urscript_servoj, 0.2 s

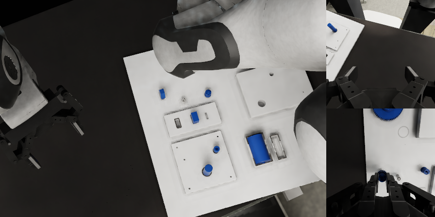R joints 8 23 -4 -128 4 152 54, 546 -217 60, 1 1 -100, -99 15 -1, 14. L joints -8 9 -3 -124 -12 106 115, 421 119 189, -46 -12 -88, -26 97 0, 85. Camera 168 33 1017, 28 -13 -95, -42 -91 0
servoj([0.1419, 0.4051, -0.0772, -2.2370, 0.0773, 2.6501, 0.9420]) # right
rq_move(213) # right
servoj([-0.1361, 0.1514, -0.0571, -2.1627, -0.2090, 1.8565, 2.0021]) # left
rq_move(0) # left

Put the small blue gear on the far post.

servoj([0.1491, 0.4114, -0.0826, -2.2319, 0.0684, 2.6470, 0.9521]) # right
rq_move(255) # right
